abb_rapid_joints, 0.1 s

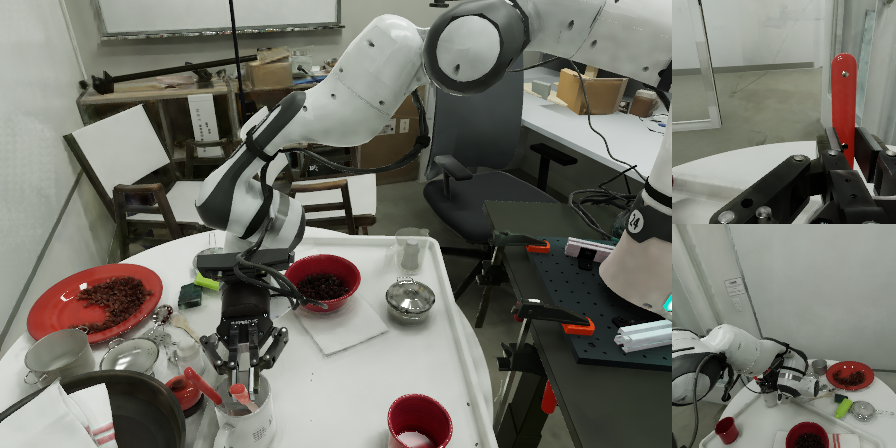R joints -12 77 12 -70 60 94 37, 594 217 153, -24 96 -14, 97 24 -1, 14. Camera 434 572 638, 9 -85 -52, -99 -10 0
MoveAbsJ [-12.3,76.9,12.2,-70.3,59.6,93.6,36.7], vmax, fine, tool0;
g_MoveTo 13.6;

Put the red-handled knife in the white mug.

MoveAbsJ [-12.3,77.1,12.3,-70.2,60.3,94.3,36.0], vmax, fine, tool0;
g_MoveTo 0.0;
